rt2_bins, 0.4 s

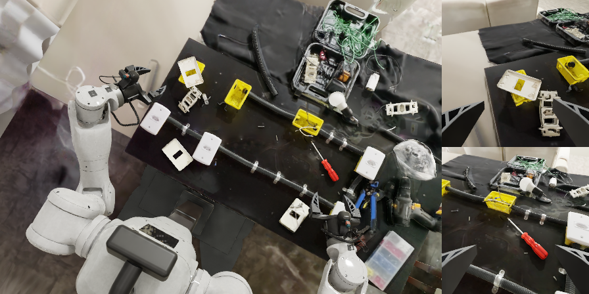R 359 -422 186, 76 29 -59, 36 -93 1, 89. L 448 299 197, 74 -27 -61, -33 -94 2, 90. Camera 246 -66 1150, 10 5 -99, 46 -89 0

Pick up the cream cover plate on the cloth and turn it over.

0 128 128 128 128 128 128 2 101 107 125 150 141 82 0
